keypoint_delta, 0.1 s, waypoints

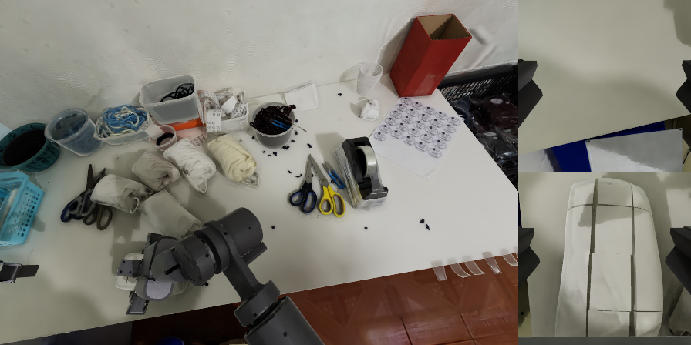R -319 544 55, -64 77 4, 6 0 100, 76. L -574 493 61, 2 99 13, 99 0 -11, 78. Camera 651, -8 87 48, 100 9 0

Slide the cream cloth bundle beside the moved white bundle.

R502500501500500495501500504 L500500500499502499499500499
